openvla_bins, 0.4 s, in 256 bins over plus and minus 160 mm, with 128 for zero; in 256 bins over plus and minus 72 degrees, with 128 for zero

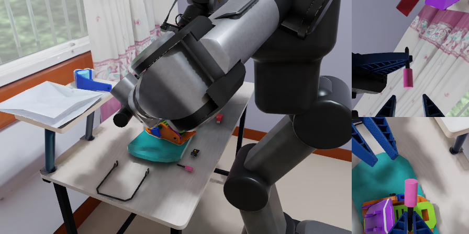R -30 -155 989, -48 88 3, -71 -41 57, 5. L -58 -139 916, 12 -35 93, -78 55 31, 27. Camera 601, 0 -87 -50

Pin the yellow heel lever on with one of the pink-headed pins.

128 128 127 128 128 128 0 129 125 134 127 129 128 64
